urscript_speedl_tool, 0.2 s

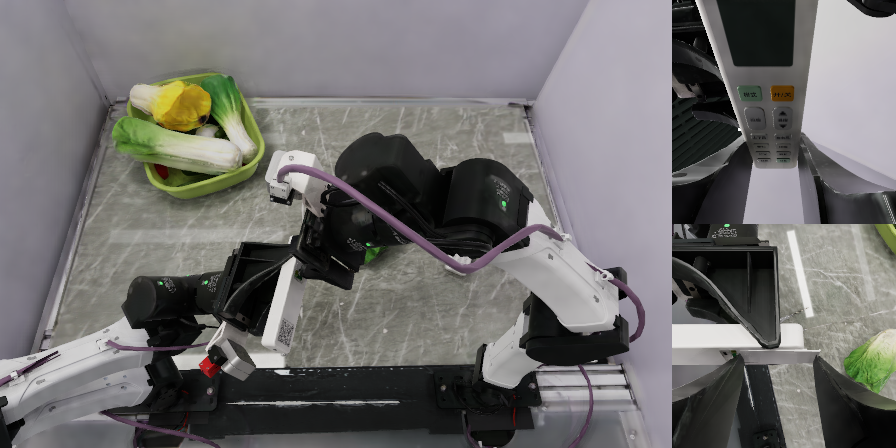R -20 543 283, -76 62 18, 20 -4 98, 59. L -38 561 271, 86 -49 -14, 49 87 -8, 35. Camera 961, 2 86 51, 100 -3 0

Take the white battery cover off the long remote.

speedl(in_tool([-0.003, 0.002, -0.013, 0.00, 0.00, 0.00]), a=5) # right
rq_move(94) # right
speedl(in_tool([-0.002, 0.001, 0.000, -0.01, -0.01, 0.00]), a=5) # left
rq_move(255) # left
